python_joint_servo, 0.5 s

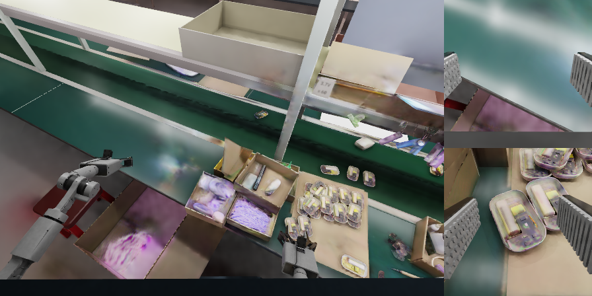R joints -99 99 22 -73 116 -81 -58, 324 -279 72, 77 -27 -57, -33 -94 0, 59. L joints 75 104 -93 -79 10 44 -18, 606 433 161, 74 0 -67, -3 -100 -3, 81. Torso joints 283. Base. Camera 60 0 889, 64 0 -77, 0 -100 0
right.servo_j([-1.725, 1.721, 0.392, -1.278, 2.033, -1.422, -1.018])
right.gripper.move(0.059)
left.servo_j([1.301, 1.809, -1.628, -1.382, 0.180, 0.761, -0.307])
left.gripper.move(0.081)
torso.move(0.283)
base.move(0.000, 0.000, 0.000)

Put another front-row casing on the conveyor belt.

right.servo_j([-1.719, 1.727, 0.391, -1.235, 2.034, -1.412, -0.989])
right.gripper.move(0.062)
